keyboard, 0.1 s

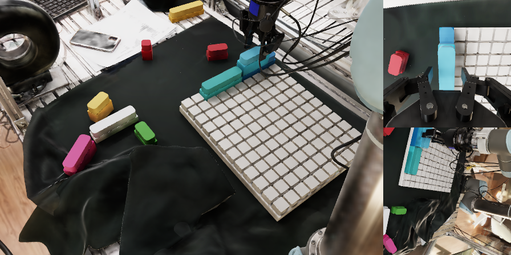R 182 599 710, 0 100 -1, 57 0 -82, 56. Camera 716, 1 80 60, 100 -2 0

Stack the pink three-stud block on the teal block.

> r6 x1
